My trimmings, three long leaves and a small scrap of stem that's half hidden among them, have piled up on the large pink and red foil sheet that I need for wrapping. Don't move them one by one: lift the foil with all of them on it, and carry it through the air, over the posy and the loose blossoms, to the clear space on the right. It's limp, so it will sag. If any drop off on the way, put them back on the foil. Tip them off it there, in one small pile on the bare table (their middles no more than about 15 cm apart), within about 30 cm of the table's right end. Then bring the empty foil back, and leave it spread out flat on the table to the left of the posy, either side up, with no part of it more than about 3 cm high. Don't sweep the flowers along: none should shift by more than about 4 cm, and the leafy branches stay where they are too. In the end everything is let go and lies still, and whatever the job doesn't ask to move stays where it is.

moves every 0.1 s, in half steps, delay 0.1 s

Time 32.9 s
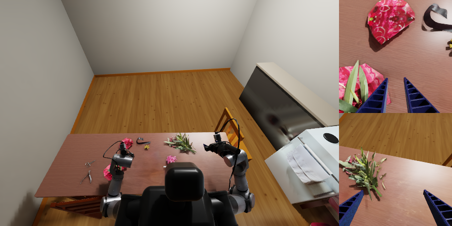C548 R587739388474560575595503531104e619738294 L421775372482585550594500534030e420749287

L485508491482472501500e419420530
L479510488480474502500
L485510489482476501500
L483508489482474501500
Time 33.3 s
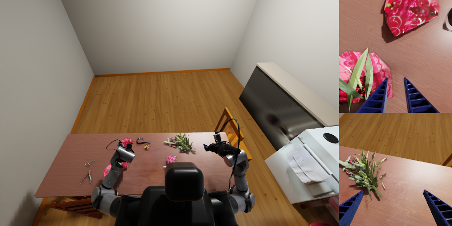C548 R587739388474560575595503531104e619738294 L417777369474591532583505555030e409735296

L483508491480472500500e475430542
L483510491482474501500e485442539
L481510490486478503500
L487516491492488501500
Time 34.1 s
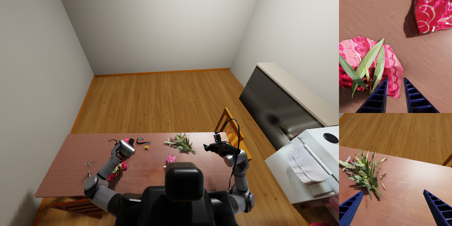C548 R587739388474560575595503531104e619738294 L413782366469594513570514570030e403720303

L496512498
L494514496e488472499
L496512496e486464501
L494504498
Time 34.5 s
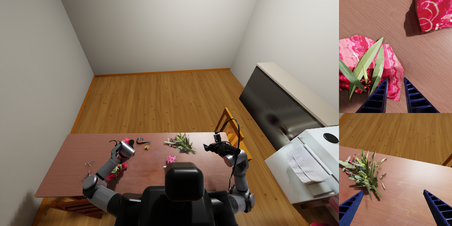C548 R587739388474560575595503531104e619738294 L412785366469594513570514570030e402718302

hold
hold
hold
L502504502
L506508504
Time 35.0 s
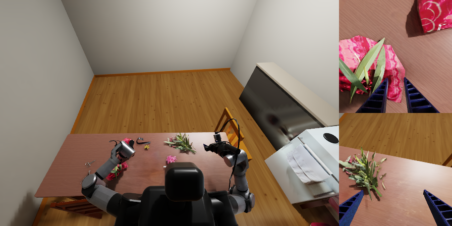C548 R587739388474560575595503531104e619738294 L412785366469594513570514570030e401716302

L508510505500502500500
L510510503e499484508
L510510503e497480510
L504506504500504502500
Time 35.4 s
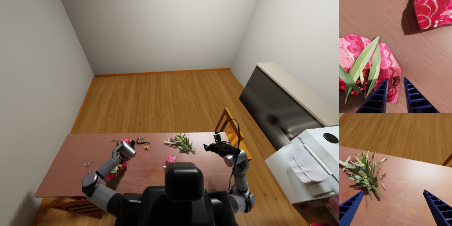C548 R587739388474560575595503531104e619738294 L414787366469594513571514569030e402715303

L504510502
L504510502
L506512502
L504514502e502492506
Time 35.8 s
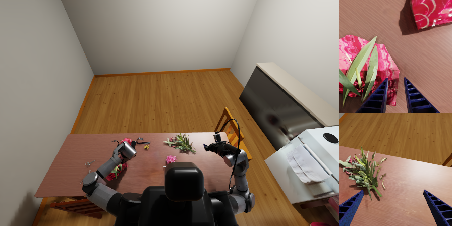C548 R587739388474560575595503531104e619738294 L414789367469594513572514568030e402715304

L502514500e500488506
L498510500
L500510500
L500510500
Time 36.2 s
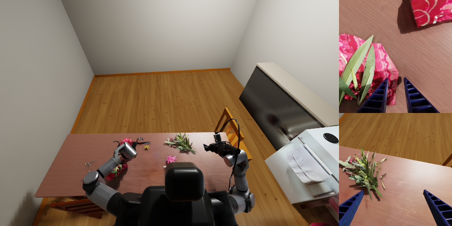C548 R587739388474560575595503531104e619738294 L415791367469594514572514568030e402714305

L502512498
L500500500
hold
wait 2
L500500498500500500471
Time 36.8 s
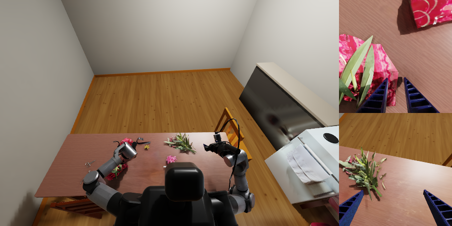C548 R587739388474560575595503531104e619738294 L415791367469594514572514568030e402714305

L500500498500500500471
L502502500500500500485
L502502500500500500492
L500500498500500500492
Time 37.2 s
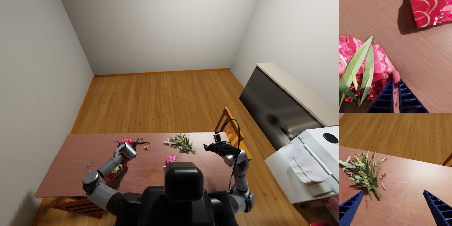C548 R587739388474560575595503531104e619738294 L414791367469594514572514568009e402714305

L500500500500500500492
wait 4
R490504497496500500460 L510496495500508500492
R480508494492502499460 L521490492498518500492
R474508494490502499460 L535488487498528500492
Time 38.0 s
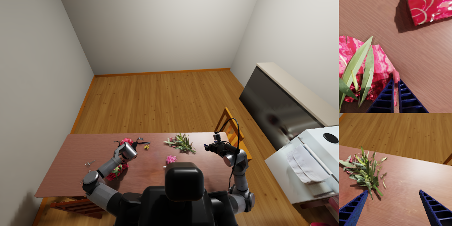C548 R586740387474562574595504530080e620737294 L416791367469594515575514565009e402714305

R472506494490500499460e523466512 L543488483500532500492
R474506494490500497470e529460508 L548494482500532500492
R477510490490500497487 L548498482502532500492
R473510492490500499500 L549500484502534500492
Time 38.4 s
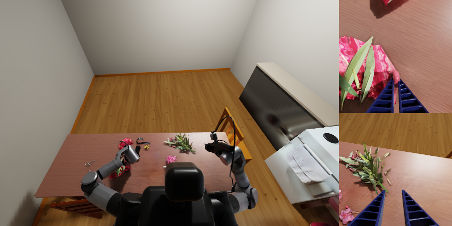C548 R581741386476567570596506528030e623732298 L425789363474594521587514547009e401713303

R473508492490500499500 L549500484500534500492
R474508494490500497500e519460515 L549498484500532500492
R474508494490500497500e523452514 L549498484500530500493
R477510492490500497500 L553498486500526500493
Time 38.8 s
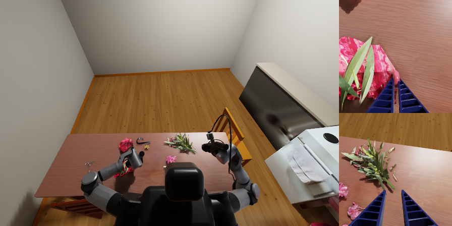C548 R575743384477573564596507526029e624726303 L437789359480594527596514522009e401713303

R475510492490502499500 L553498488500522500493
R477510492490502499500e506468521 L551498488500518500493
R476508494490500499500e511460519 L551498490502516500493
R478508494490500499500 L553498492502514500493e518504527
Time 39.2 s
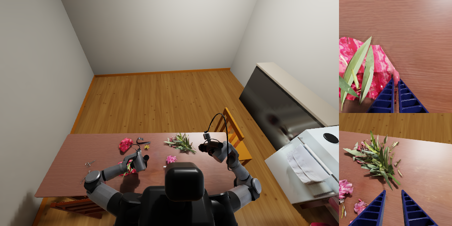C548 R570745383478578559597509525029e625720307 L447789357484594530599514509009e404716307

R474508494490502499500 L553500492500512500492e522502532
R475510492488502499500e496470526 L552498496500508500493
R475510492490500499500e500464522 L552498498
R478508494490502497500 L552498502
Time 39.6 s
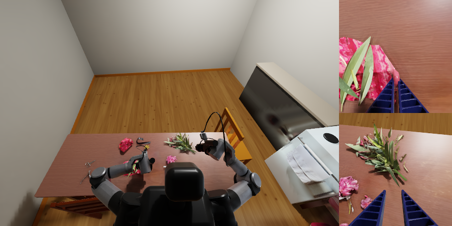C548 R566746381478581554597511523029e624716312 L457790355485594530599514504009e408718312

R474510494490502499500 L552498506
R474508494490500499500e492474523 L552498508500498500493e541492545
R477510492488500499500e494468522 L549498510500496500493e542484547
R478508494490502499500 L549496516502496502493
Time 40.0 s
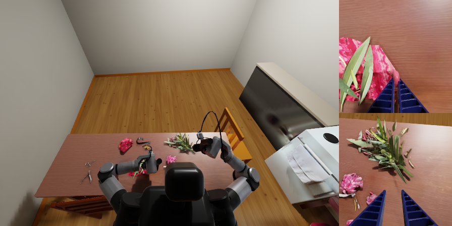C548 R560748380480586547597511521029e622711317 L470789356485594530599514505009e418720320

R476508494492502499500 L545498512502494502493
R484506495e497478512 L527498508
R488504497494500500500e501470508 L521500508500498500493e520472526
R492504497494502498500 L521502508e522464528
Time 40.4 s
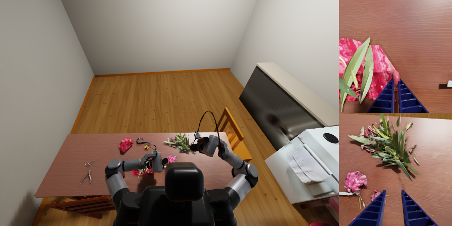C548 R557750379480588543597512519029e620709320 L477790357484594529599514508009e425721325

R490504497496502500500 L519500512502498502493
R490504497496500500500 L518502505
R494504498e500478506 L514500505
R492504497496500500500e502474504 L510500505e511472515
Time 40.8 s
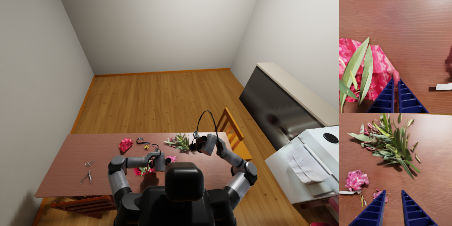C548 R555750378481589541597513518029e619707322 L481790359484594529599514510009e429717329

R494504498496500498500 L510502503500498500493e513466517
R488504497496500500500 L507500509
R488504495494502500500 L508502505
R490504497e495484508 L512502503
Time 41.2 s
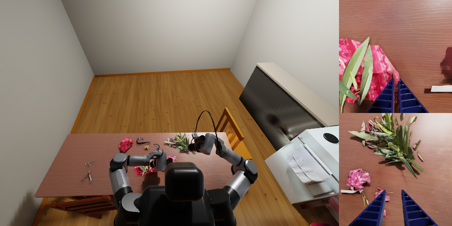C548 R553751378482591538598513517029e618703324 L483791359483594529598514511009e432713332

R494502500e502484502 L506500502e507484509
Le504484506
L498498502
hold
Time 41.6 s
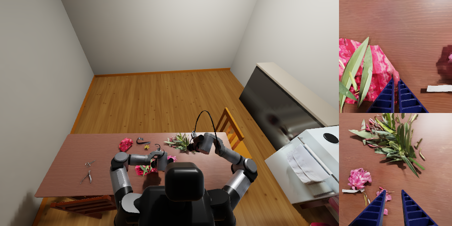C548 R552751377482591538598513517029e617702325 L484791359483594529598514510009e433712333

hold
R477504492498500500500 L498498502502498500521
R451508484496500500500 L498498502502498500521
R437510481 L500486500500500500515
R437508483498498500500 L500472500e499466508
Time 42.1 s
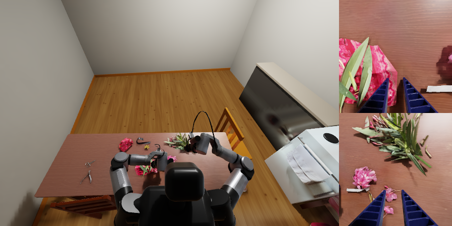C548 R544753375482592536598513516029e612703329 L484790359483594529598514511028e432710333

R439508481e462488529 L496452502e493450508
R441508483498498500500e462482529 L488440503
R441510481496498500500 L470452498500500496500
R437512481 L456466497501498492500
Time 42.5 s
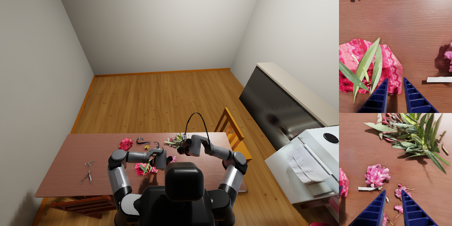C548 R531754371481592533598514516029e603702335 L480780359484594529598514511028e427703332

R441512483498498498500 L447486490499496488500
R441514483496498498500e450488524 L447498488497498484500e420476446
R443518486e452486520 L441502487495496484500
R443520486498500500500 L441502489497496484500
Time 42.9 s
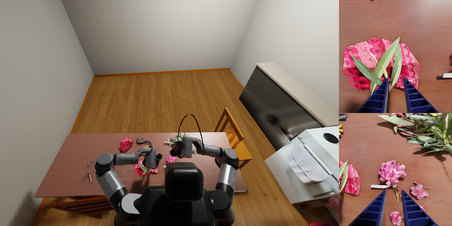C548 R518757368482593531598514516029e592703340 L468779357493596526599504513028e413697322

R443526484 L441502489497496484500
R445528486498498500500 L441502487497496486500
R447532486 L443504490497496484500
R449532488e453502508 L443504490496494480500
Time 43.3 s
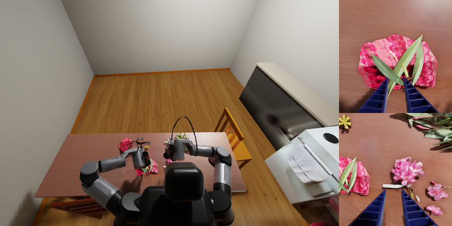C548 R508762365481594530598514516029e583704343 L457779355503597525599494514028e401692309

R451538486498500500500e455502507 L436508493497494488500
R455540490 L436512493
R457544491 L445524490
R457546491 L445532490
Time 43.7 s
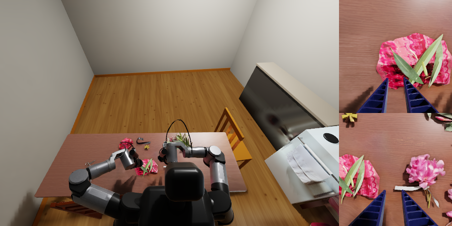C548 R496771362481594529598514516029e573707343 L443782353509597523598487516028e395686296

R461544489 L468520494
R467536491498500500500 L490506499
R474528494
R486516497
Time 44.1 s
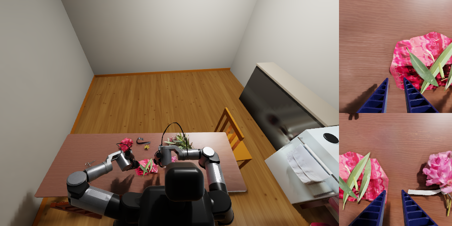C548 R489779360481594529598515516029e566710343 L439784352509597523598487517028e394686294

R488514497
R486516497
R486516495
R488512497
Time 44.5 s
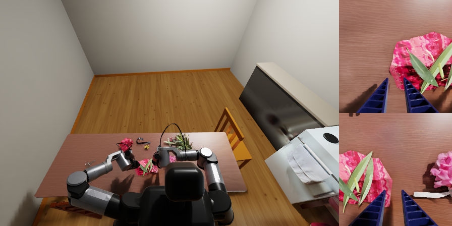C548 R487782360481594529598514516029e564712342 L439784352509597523598487516028e394686294

R490510497
R492510497
R492510497
R492510497498500500500
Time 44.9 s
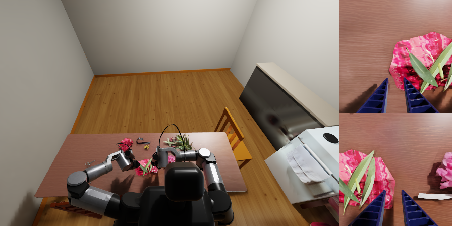C548 R485783359481594529598514516029e562713342 L439785352509597523598487516028e394686294

R492508497
R496504498
R498502498
hold
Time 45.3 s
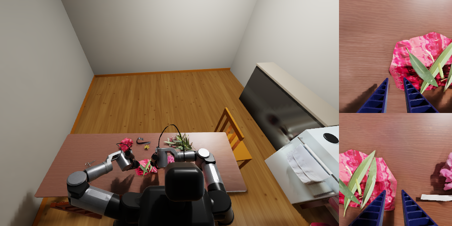C548 R484784359481594528598514516029e561714341 L439785352509597523598487517028e394686294

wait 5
R500506500 L500504498500498498500
R500510500500496500500 L500508494500496498500
R500510502 L499510492
R500508504502498498500 L499510492500496500500
R500510504502496498500 L499510492500494500500
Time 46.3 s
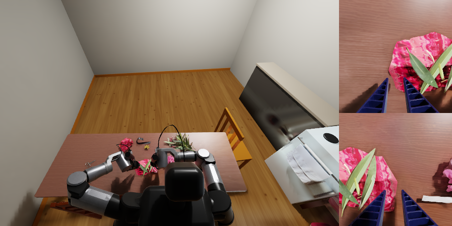C548 R484786359481594527597514518029e561714341 L439786352509597524597486519028e394686294

R500508502 L499510492498496500500
R502508502 L498510494
R502510502 L500512494
R502510502 L498512494
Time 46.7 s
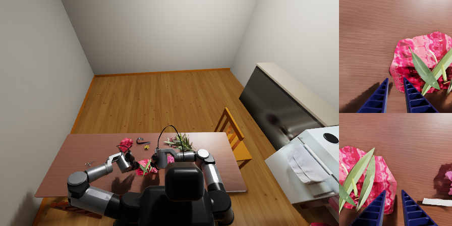C548 R484788359481594527597514520029e561715341 L439788351509597524597486521028e394687294

R500510502 L500512496
R500510502e500492502 L500512498
R500510502e500490504 L500512498
R502506504 L498512498
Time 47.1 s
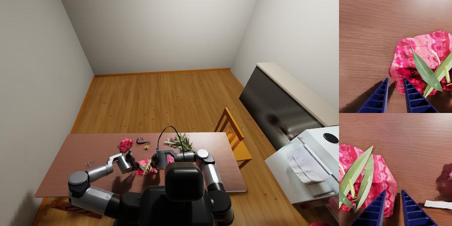C548 R484791359481594527597514520029e561715341 L439790351509597524597486521028e394688294

R502508502 L498510496
R502508502 L498510496
R502508502 L500510498
R500500500 L500500500
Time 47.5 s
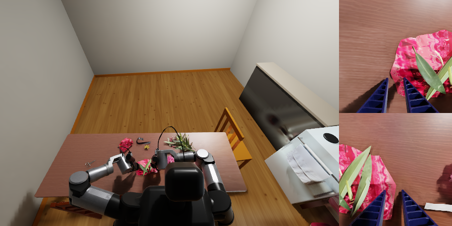C548 R484792359481594527597514520029e560715341 L439792351509597524597486521028e394689295

L500500500
hold
R500496500
hold
hold
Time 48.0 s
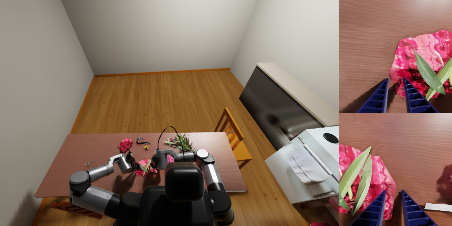C548 R484791359481594528597514520029e560715341 L440792351509597524597486521028e394689295

hold
R500498500500500500472 L500500500500500500472
R500500500500500500472 L500500500500500500472
R502500500500500500486 L500500500500500500486
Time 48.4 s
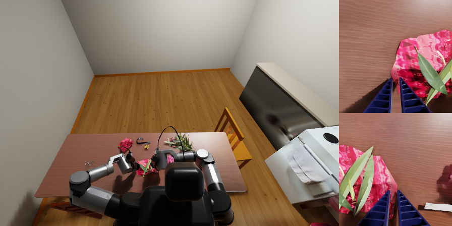C548 R484791359481594528597514520012e560715341 L439792351509597524597486521012e394689295

R500500500500500500492 L500500498500500500492
R500500500500500500492 L500500498500500500492
R502500500500500500492 L500500500500500500492
R500500500
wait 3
R498480500504502502492 L502478500504504496492
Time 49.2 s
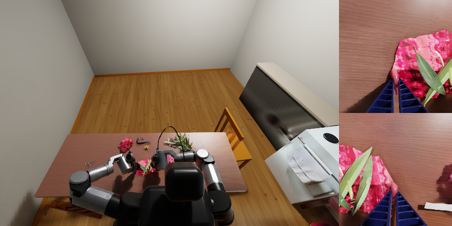C548 R484791359481594528597514520009e561714341 L439792351509597524597486521009e394688294

R496460500508504505492 L504454500508508495492
R488446501510502507492 L508444505513506493492
R482444501510500507492 L517444507513502491492
R480446500510498505492 L518448505511500493492
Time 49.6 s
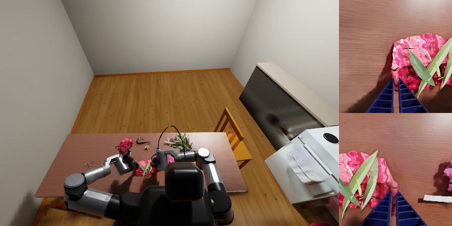C548 R483784359479592532597516518009e561712342 L441784351514595529597481517009e393683289

R482450499508498505492 L520452506511502493492
R486452499508498505492 L514454505511502493492
R490454499508498505492 L508454505511502493492
R494442502 L504442504506500496492
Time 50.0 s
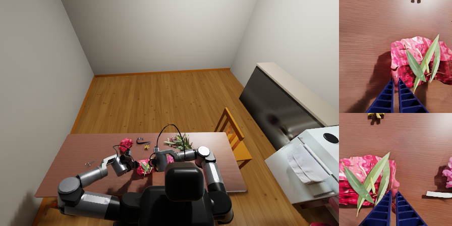C548 R480774358476590537597517520009e560707343 L444774351519592535595474515009e394677284

R498430502 L502432502
R496452504 L502456506
R496484502 L500486506
hold
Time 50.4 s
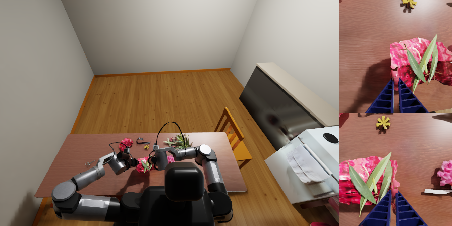C548 R480764359475589538596518520009e560703344 L444764352520591537595473515009e394672279

hold
hold
hold
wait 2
R516478501 L516478503500502498492
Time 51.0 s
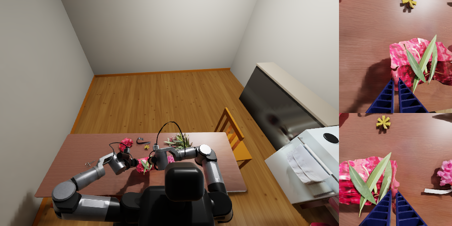C548 R480764358475589538596518520009e561702344 L444764352520591537595473514009e394672280

R532458504500502498492 L532458504
R537450509 L539450509502502496492
R538452507 L544454505
R546462508 L550464506
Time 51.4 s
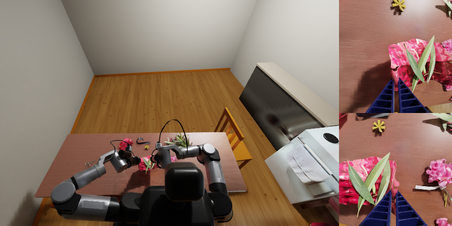C548 R488756359477590538597517519009e566698345 L451755353522590537595471514009e395672282

R552470506502500498492e550468502 L558472506502502498492
R558480502e552468500 L562480505502504494492
R558484504502500498492 L562486505500504494493
R560492503500502496492 L562492503501502492493
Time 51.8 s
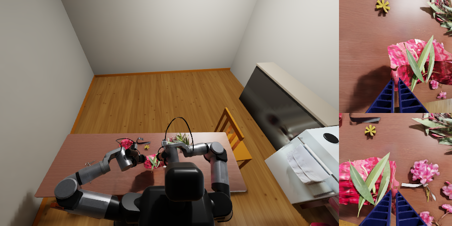C548 R499751360478589539597515519009e577693344 L463751354525590536594468513009e395675289

R558496502500502496492 L562494505503504490493
R560498503500502496492 L562496503503504492493
R562500503e555480486 L564498503503502492493
R560500503500500496492e555478484 L564500501500504494493
